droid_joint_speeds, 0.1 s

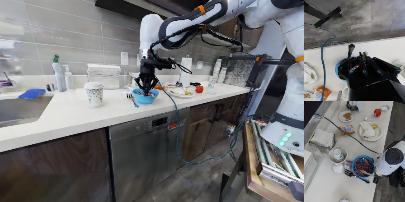R joints 10 32 23 -92 -15 122 65, 606 330 89, 1 -1 -100, 47 89 -1, 10. Camera 249 741 259, 57 -74 -36, -77 -63 8

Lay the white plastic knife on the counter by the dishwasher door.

[0.11, -0.37, 0.02, -0.27, -0.06, -0.01, 0.24, 1.00]
